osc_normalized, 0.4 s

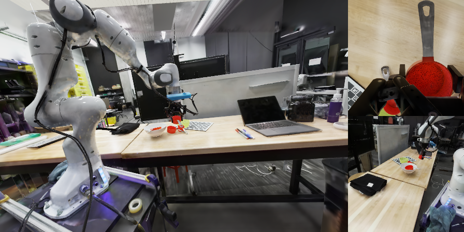R 422 -276 131, -1 0 -100, -56 83 0, 62. Camera -278 -554 342, 90 38 -23, 36 -93 -13

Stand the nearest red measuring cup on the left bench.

[-0.042, 0.368, -0.004, -0.009, 0.004, 0.006, 0.52]
